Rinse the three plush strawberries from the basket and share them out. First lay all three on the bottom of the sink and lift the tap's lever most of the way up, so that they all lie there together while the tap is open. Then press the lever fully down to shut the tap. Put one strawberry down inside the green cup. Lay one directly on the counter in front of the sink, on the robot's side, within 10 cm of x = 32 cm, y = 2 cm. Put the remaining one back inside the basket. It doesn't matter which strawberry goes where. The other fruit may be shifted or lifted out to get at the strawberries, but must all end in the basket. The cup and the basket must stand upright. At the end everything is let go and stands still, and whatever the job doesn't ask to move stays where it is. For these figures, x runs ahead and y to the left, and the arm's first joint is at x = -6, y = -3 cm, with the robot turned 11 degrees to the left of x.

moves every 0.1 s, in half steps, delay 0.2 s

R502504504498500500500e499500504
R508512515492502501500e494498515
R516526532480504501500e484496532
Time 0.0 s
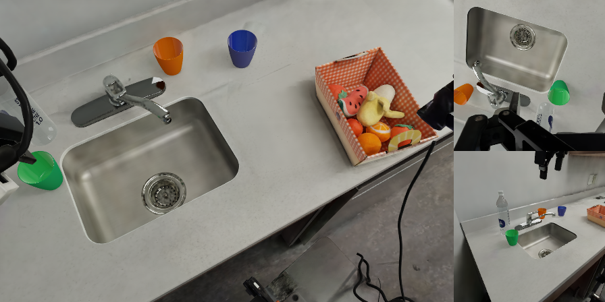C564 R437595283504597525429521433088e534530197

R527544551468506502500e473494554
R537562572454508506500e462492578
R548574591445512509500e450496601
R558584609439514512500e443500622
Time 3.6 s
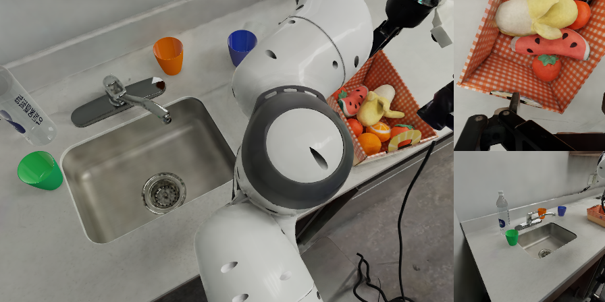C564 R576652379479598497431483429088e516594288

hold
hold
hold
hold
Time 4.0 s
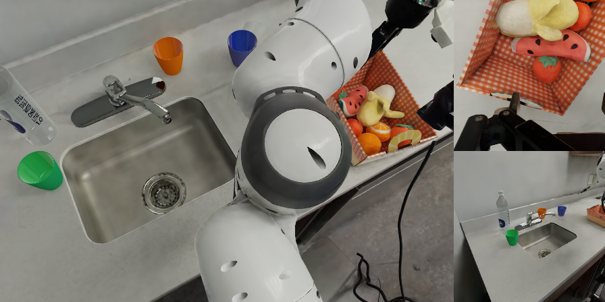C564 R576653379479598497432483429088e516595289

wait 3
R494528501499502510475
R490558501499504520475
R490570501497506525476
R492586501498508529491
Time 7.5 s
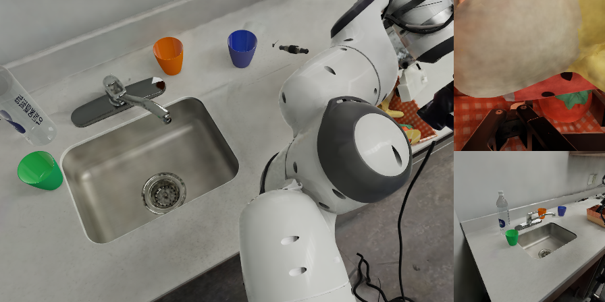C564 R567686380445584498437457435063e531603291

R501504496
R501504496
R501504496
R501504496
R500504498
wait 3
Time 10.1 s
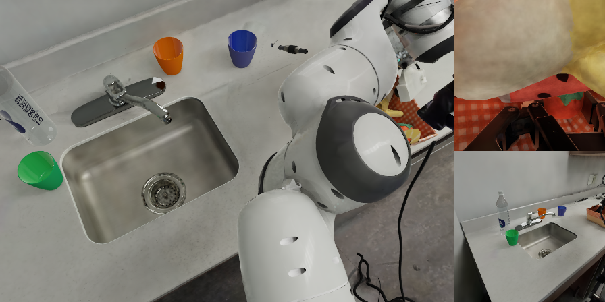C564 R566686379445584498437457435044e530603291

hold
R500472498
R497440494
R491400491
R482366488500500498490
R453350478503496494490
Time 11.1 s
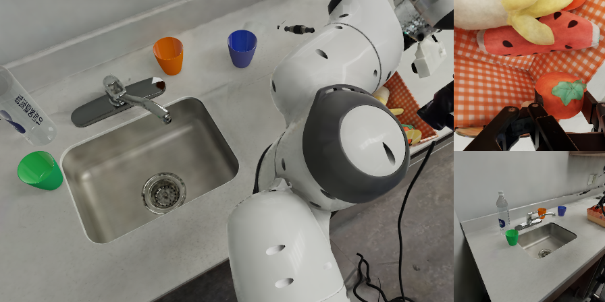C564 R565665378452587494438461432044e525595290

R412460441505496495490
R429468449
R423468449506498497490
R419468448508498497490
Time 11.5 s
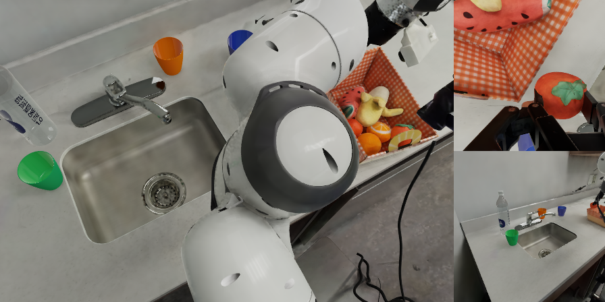C564 R555657374457590493439465429044e511589286

R412466445507496495490
R427472451508498497490
R421476450508498497490
R418480446508498497490
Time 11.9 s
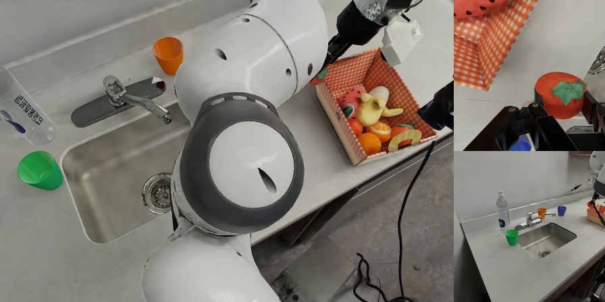C564 R545653369462592492440469426044e498586281

R412480443507496495490
R429484449506498497490
R425486447505498495490
R422488445505498495490
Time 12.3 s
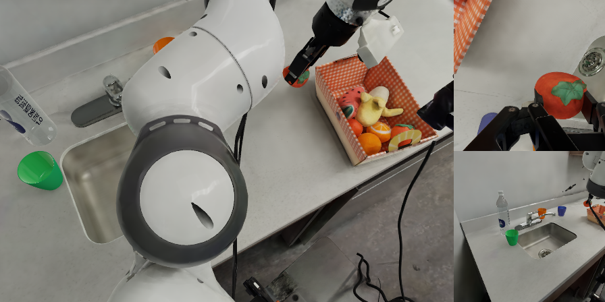C564 R534649364467594493442474423044e487585274

R416488442505496493490
R433492450503498496490
R429496449503498494490
R429500449503500494490
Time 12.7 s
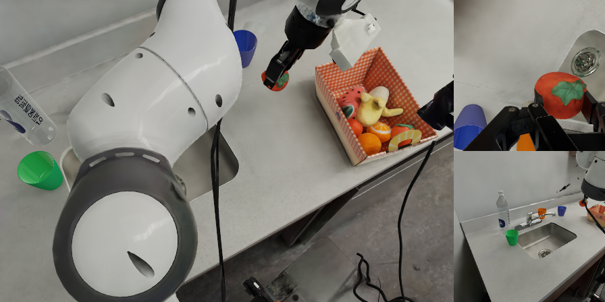C564 R522647360472596493444478420044e477584265

R422500445505500489490
R439504451503502492490
R437506452503502490490
R435508450502502488490
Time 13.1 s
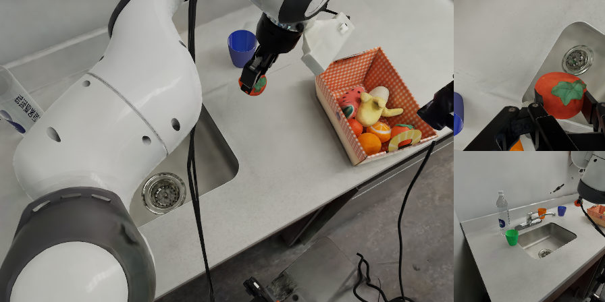C564 R511645356475597494448481417044e469583257

R429508449502502486490
R446508457502504488490
R442510455502504486490
R440512455502504486490
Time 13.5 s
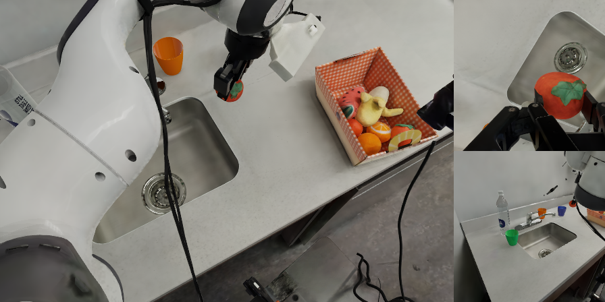C564 R499644351480598495451485414044e463585248

R431512452504502485490
R450512458502504488490
R446514457504504487490
R444516457504502487490
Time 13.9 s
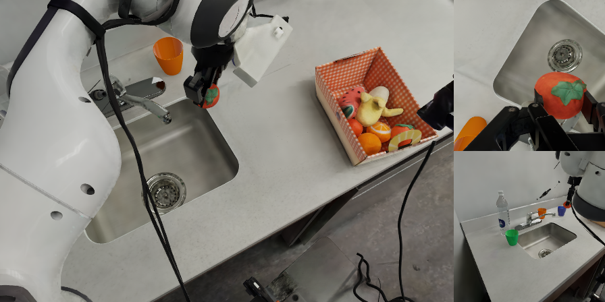C564 R488644348486599495453489412044e458587240

R434518456504502485490
R451516462504504487490
R447518462505504489490
R445520465503504490490
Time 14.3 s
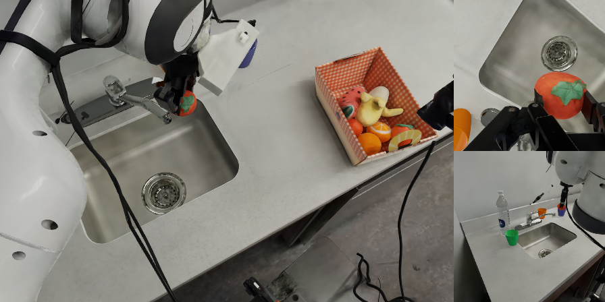C564 R476645344491600496456493410044e454590232

R435524464503504492490e488504439
R450520472503506494490e491496449
R442526473503508496490
R436532472500508498490
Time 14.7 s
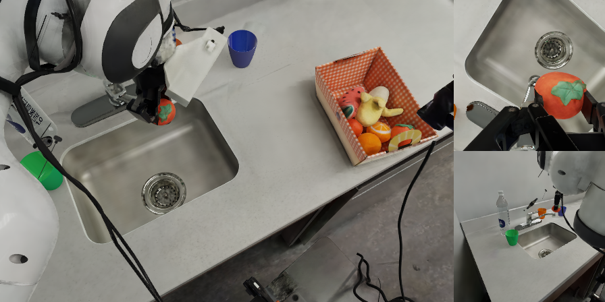C564 R466647340496600498459496409044e452593225

R428538471500510498490
R443534477500510498490
R439542480500508500490e498494470
R435550482500508502490e498496472
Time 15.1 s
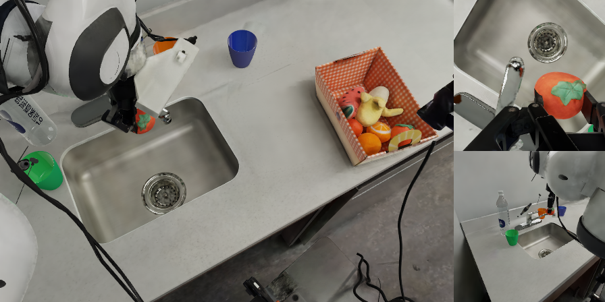C564 R456650337498600498459497409044e451594220

R427558481500510502490
R439546482501510504490
R437552482501510506490
R439558484501508506490
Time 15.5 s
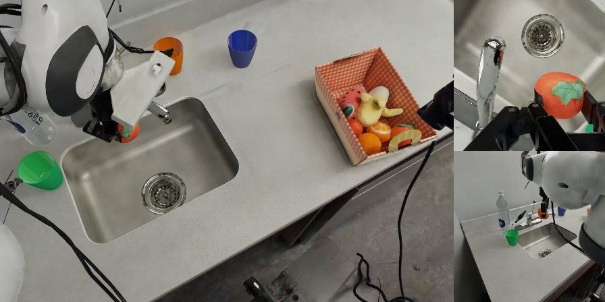C564 R448656335500600498459498409044e451595217

R435572484501508506490e497504480
R450560486502510504490e500500484
R452568486502510504490
R452572484501510506490
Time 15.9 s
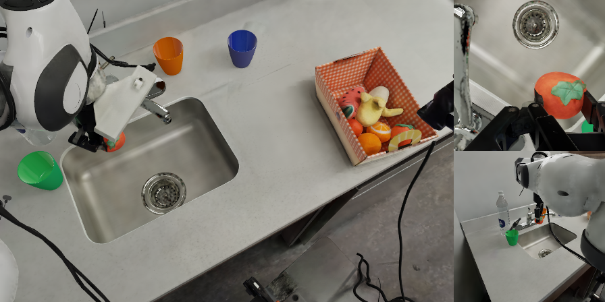C564 R439664334500600498459498409044e450597216

R450582484501510506490
R462568487501510504490
R468574490502510504490e499508494
R471580492502510504490e499510496
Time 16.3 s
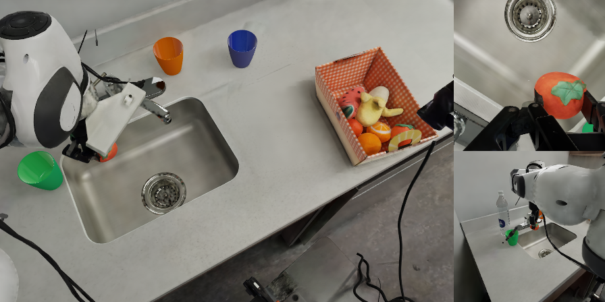C564 R433674332499600497459497409044e450599215

R467592492501510504490
R472572489499510506490
R475574493499508506490
R479578497501508504490e499510510
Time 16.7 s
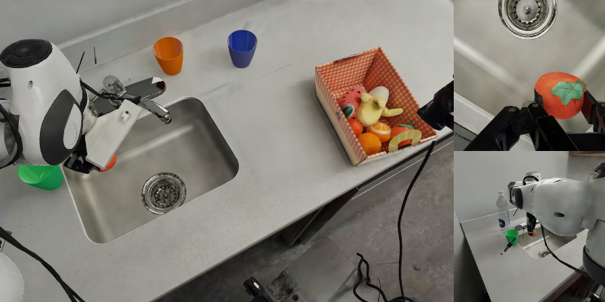C564 R429685332500600498459498409044e449602215

R480592499501510504490e500512514
R481576496501510504490
R483578494501510504490
R483578494501510506490
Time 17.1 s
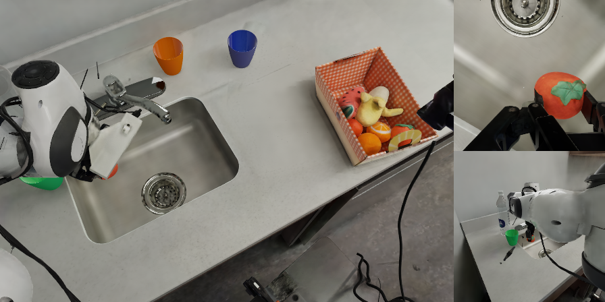C564 R427697331500600498459498409044e449605217

R485586494501510506490e502514516
R487576496501510504490e502506518
R487570494501510504490
R487556494499510504490
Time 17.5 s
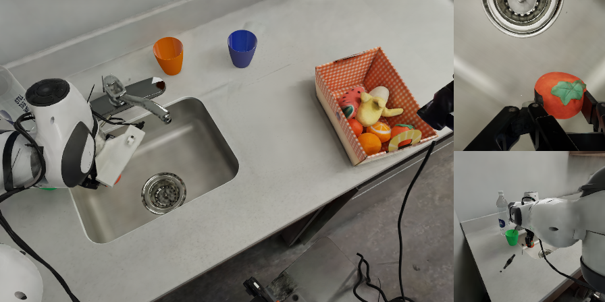C564 R427708331499600498459498409044e449608219

R487546494501508504490
R487542494501508504490
R487538494501508504490e502492514
R487534492501508504490e502486514
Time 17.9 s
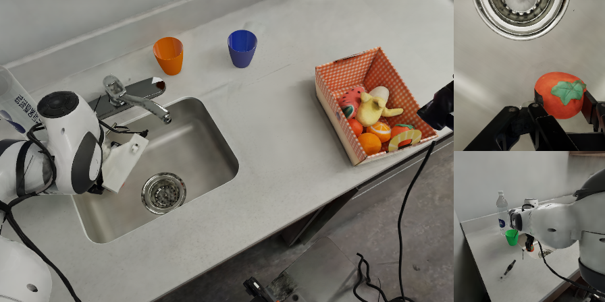C564 R427716331499600498459498409044e450610222

R487530492501510504490
R486522488498508502490
R486516486498508502490
R488514485498508502490e502476512
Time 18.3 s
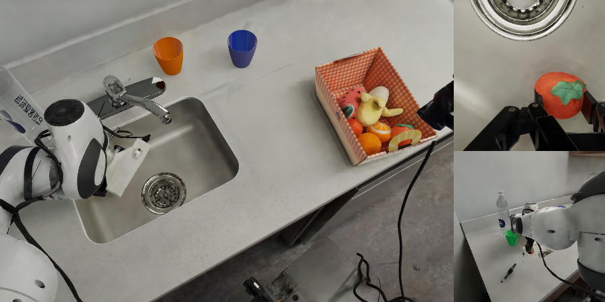C564 R426721332499600499459499409044e450611224

R490512487498508502490e501472510
R490506485498508502490
R488498483496508502490
R488492481496510502490
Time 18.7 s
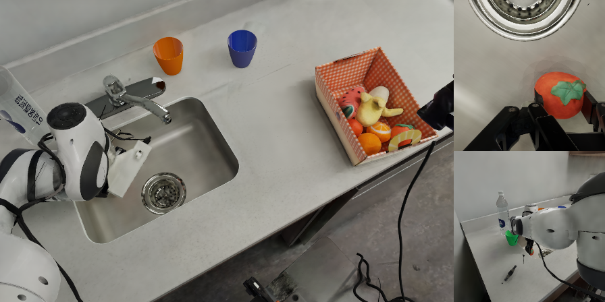C564 R426725333499600500459499409044e450612225

R488492481496510502490
R488492481497510504490
R488492481497506504490
R490492481497504504490
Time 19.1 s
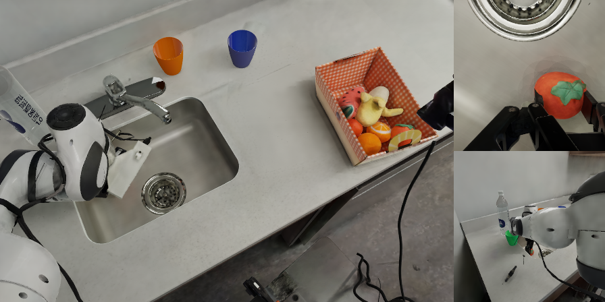C564 R426725333499600500458500409044e450611226

R492492483
R498496486
R505498493
R510500499
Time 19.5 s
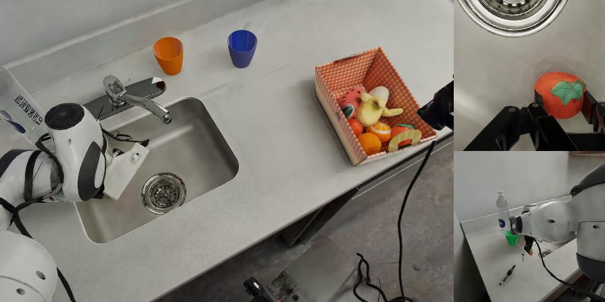C564 R424724331497600498456497410044e451608227

R510500503
R508500503
R504500503
hold
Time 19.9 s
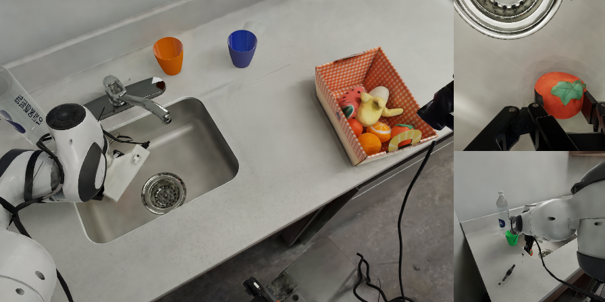C564 R424724330497600497455496411044e451607226

hold
hold
hold
R502500504
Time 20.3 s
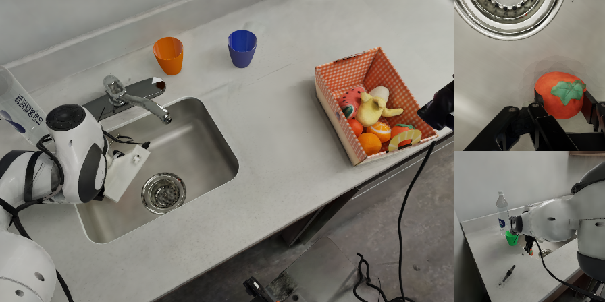C564 R425724330497600498455497411044e451607226

R502500504
R502502504
R502502502
R502504502
R502504502
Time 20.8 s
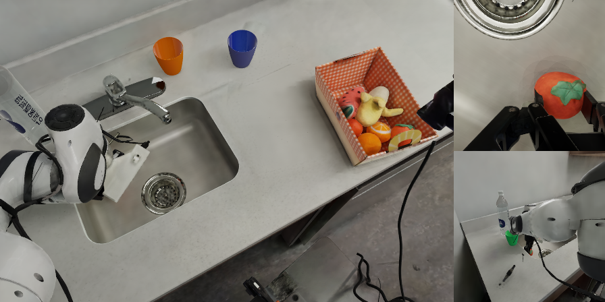C564 R424724330497600498455497411044e450607226

R502504500500500498520
R502504500500500500520
R500502500500500500520
R500502500500500500513
hold
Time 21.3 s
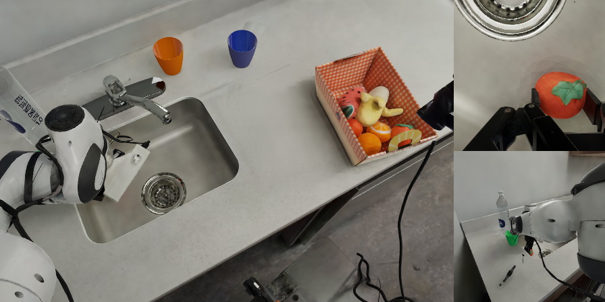C564 R425724330498600499455498410056e450608226

hold
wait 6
R498452500
R500406500
R511366495501504490500
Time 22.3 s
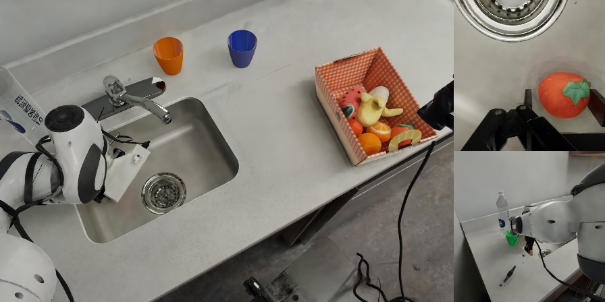C564 R425724331498600499456498410064e450608225

R524346481499510480500
R553352459500518470500
R580368445501522464500
R612394445501524458500
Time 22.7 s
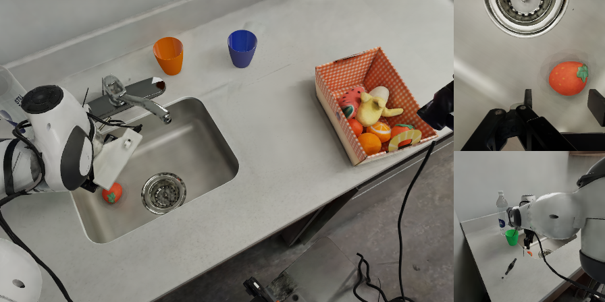C564 R427707333505600501455503411064e450604221

R633412449502524455500
R628434463503522459500
R620448475503520463500
R611456484504518465500
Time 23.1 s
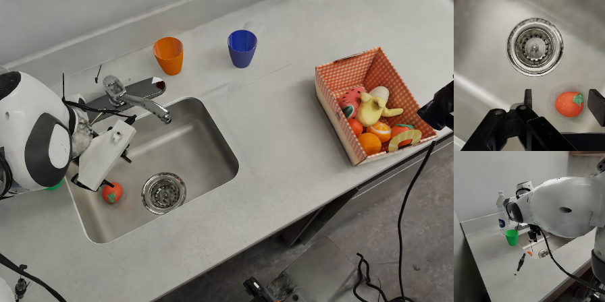C564 R441690326527596501449515416064e450598212

R582472492503512473500
R580474496505512473500
R589472499504512471500
R601468499506512465500
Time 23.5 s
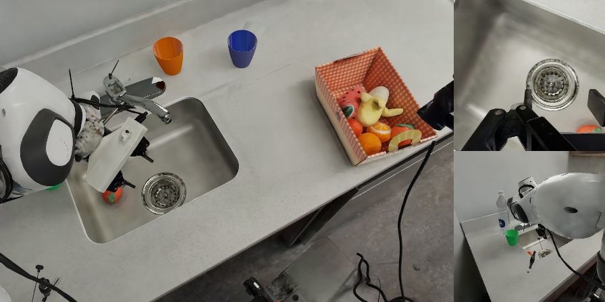C564 R454683324540592499445523420064e450598208

R583474501506510471500
R583476503505508477500
R587474505505506479500e501498494
R601468505504504481500e501490496
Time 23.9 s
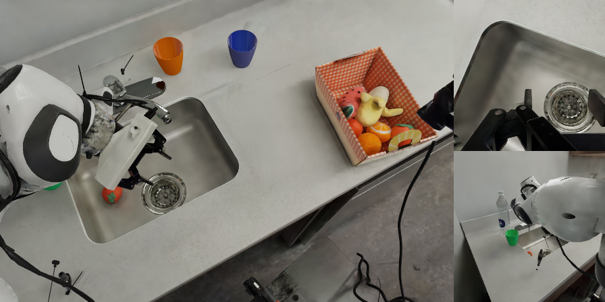C564 R465678324550587498444530423064e450599208

R581476504502502486500
R582476508503500492500
R586476509501496494500
R598472512499494496500
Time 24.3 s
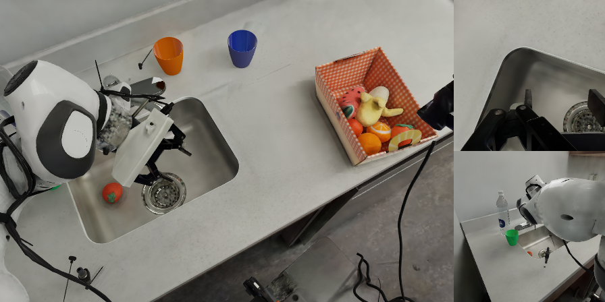C564 R477674324556583497443536426064e450600208

R580478508499494496500
R582478510499494496500
R584480511498494496500
R595478514498494496500
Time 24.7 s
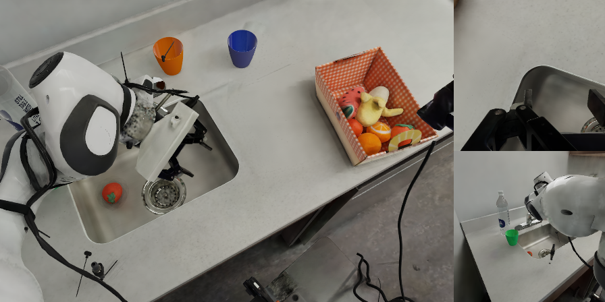C564 R488670325557582497443537427064e450599208

R578482512498494498500
R583482518498494498500
R587482519496494499500
R596482522496494499500
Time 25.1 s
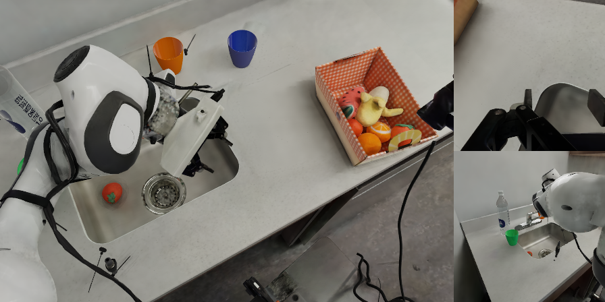C564 R499667326557582498443538427064e450598209

R579486518496496501500
R581486520496496501500
R583486522496496501500
R592486525496494501500
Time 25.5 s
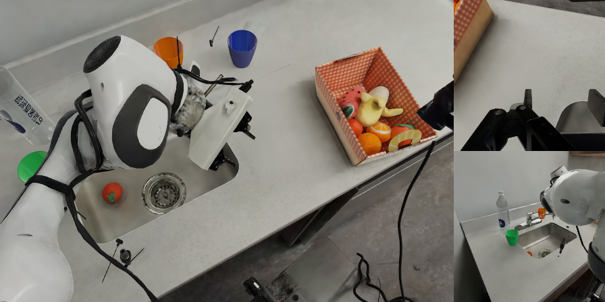C564 R510664329558581498444539427064e450598212

R575490519494494503500
R577492520494496503500
R579492522494496503500
R588490527495494505500
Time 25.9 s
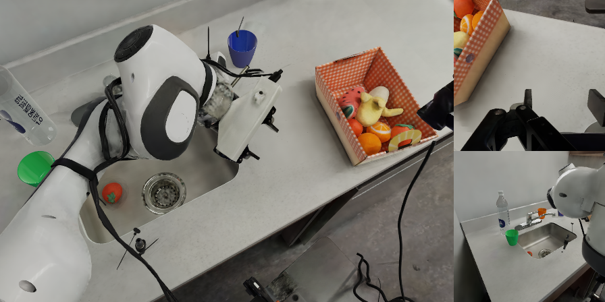C564 R522660331559581499444539427064e450598217

R571494521495494505500
R573494523495496505500e517460554
R576496525497496506500
R584494528497494506500
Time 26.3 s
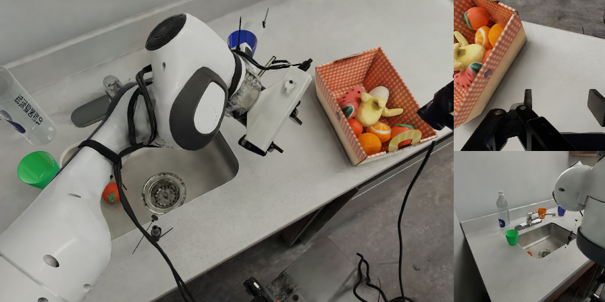C564 R534658334560580498445540427064e451597223

R568498524497494506500
R570500525497496508500
R572502529497496508500
R581502534497494508500
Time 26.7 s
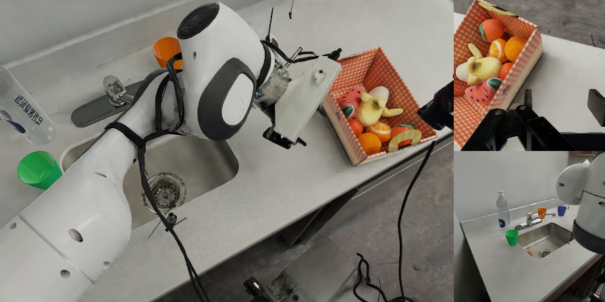C564 R545655336561579497445540427064e453597230

R565504532497494510500
R567506536499494510500
R568508542499494510500e537464570
R577510547499494510500e542468577
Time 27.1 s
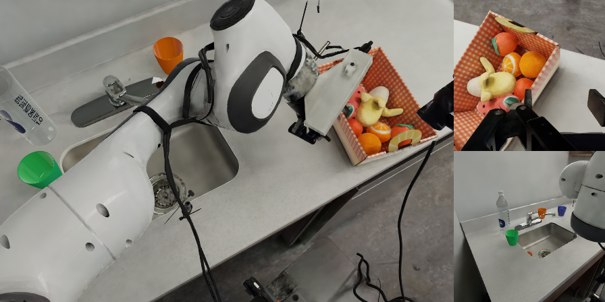C564 R557653338561579497445540427064e455595237

R560512541499494510500
R568516544499494508500
R572520545499494508500
R577524547499494508500
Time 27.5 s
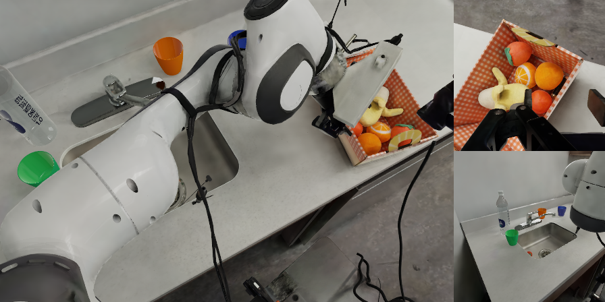C564 R566653340560580496444539427064e458595244

R564526542499494508500
R553532540499494510500
R541538535501492510500
R532540532501492510500
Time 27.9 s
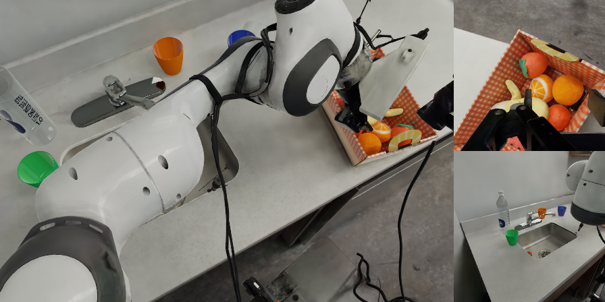C564 R578653343561579496444539427064e463595253

R526540527501492510500
R521536525501492510500
R517532526501492510500
R515530526501494508500
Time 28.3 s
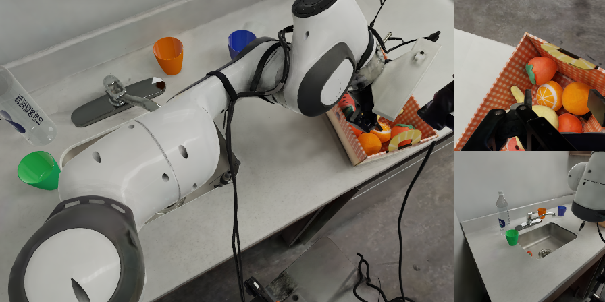C564 R584657345561579496444539426064e466596257

R515528524501494508500
R515528524501494508500
R517528524501494510500
R513524525501494510500
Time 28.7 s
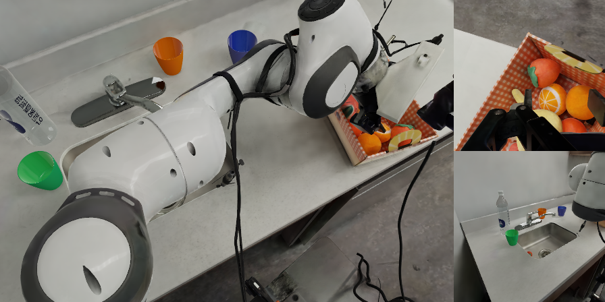C564 R586659345561579496445538426064e467596259

R509522523501494508500
R503518524501492508500
R501518522501492508500
R499518520501492508500
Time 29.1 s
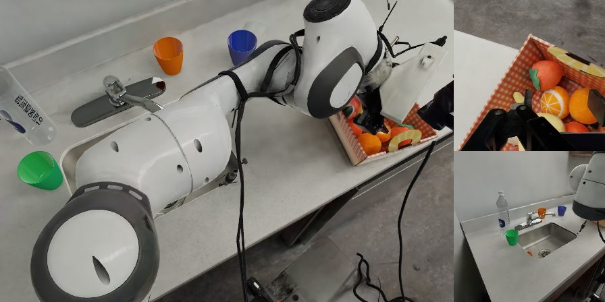C564 R588660346560580495444538426064e468596261

R501518520503494508500
R500516516503496508500
R500510512501498508500
R497504508501498506500
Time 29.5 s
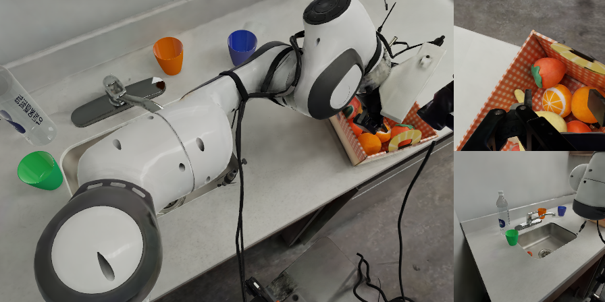C564 R588661347561580497446538425064e469596261

R497500504
hold
R498500496
R501500494
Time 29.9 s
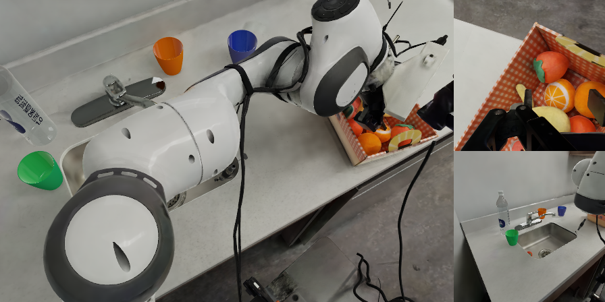C564 R588662349557582498445537425064e471592263

R501500494
R503498494
R503496494
R503496494
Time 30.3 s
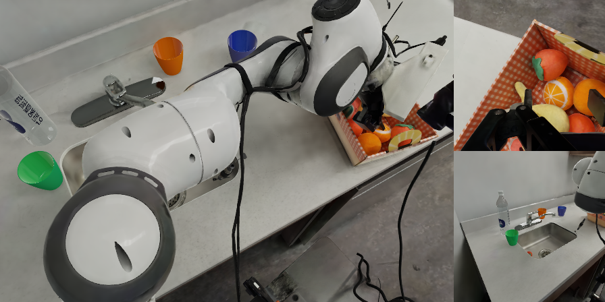C564 R588662349556583499445536425064e471592263

R503496494
R503496494
R503496494
R503496494
R503496496
R503496496
R503496496
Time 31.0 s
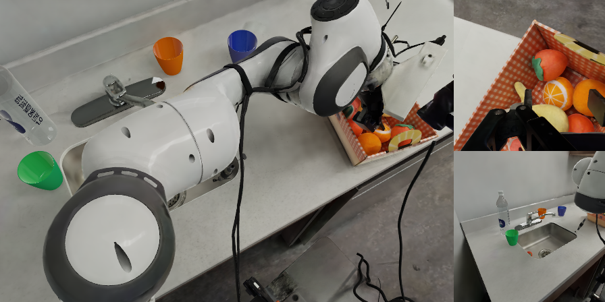C564 R588662349557582498445536425064e471592263

R504496498
R502498498
hold
hold
